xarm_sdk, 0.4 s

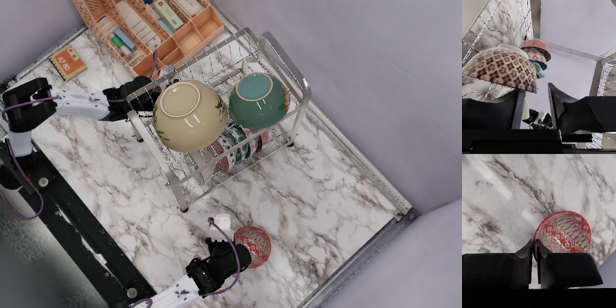R 299 -303 67, 56 35 -75, 74 -62 26, 5. L 472 40 143, 77 -56 -31, 36 -2 93, 44. Camera 222 -401 1592, 16 19 -97, 75 -66 0
right.set_servo_cartesian([298.9, -302.8, 66.6, 160.7, -37.4, 61.8])
right.set_gripper_position(46)
left.set_servo_cartesian([472.2, 39.8, 143.4, 108.3, 10.7, 57.5])
left.set_gripper_position(437)

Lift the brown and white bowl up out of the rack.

right.set_servo_cartesian([298.5, -299.2, 57.2, 161.4, -37.1, 62.0])
right.set_gripper_position(205)
left.set_servo_cartesian([473.1, 38.7, 142.2, 108.4, 10.7, 57.6])
left.set_gripper_position(446)
